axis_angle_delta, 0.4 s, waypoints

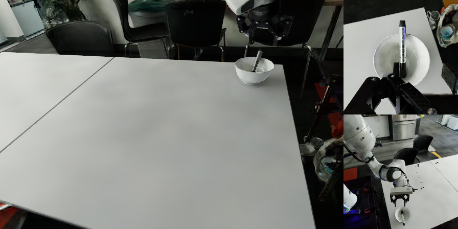R 391 -202 160, -14 -50 -85, -96 29 -1, 66. Camera 462 493 405, 26 -75 -61, -96 -27 -8

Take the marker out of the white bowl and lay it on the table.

position: 0.6 -2.6 -3.5; rotation: -0.01 0.17 0.98 2.4; gripper: 6.6
